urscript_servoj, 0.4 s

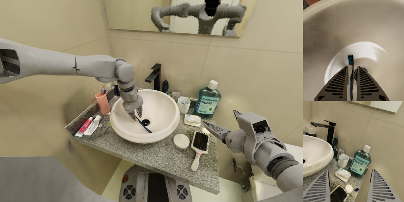R joints -154 17 3 -167 -29 -18 28, 117 -249 228, 93 3 -36, 15 -94 32, 118. L joints -4 47 109 -107 -171 -10 62, 276 112 65, 17 -9 -98, 59 -79 17, 26. Base. Camera -226 26 594, 78 0 -63, 0 -100 0
servoj([-2.6963, 0.2910, 0.0582, -2.9227, -0.5140, -0.3077, 0.4944]) # right
rq_move(3) # right
servoj([-0.0753, 0.8197, 1.9030, -1.8720, -2.9901, -0.1821, 1.0760]) # left
rq_move(200) # left
set_base([0.000, 0.000, 0.0000])

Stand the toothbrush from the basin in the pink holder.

servoj([-0.0628, 0.8063, 1.9045, -1.8499, -2.9901, -0.1824, 1.0632]) # left
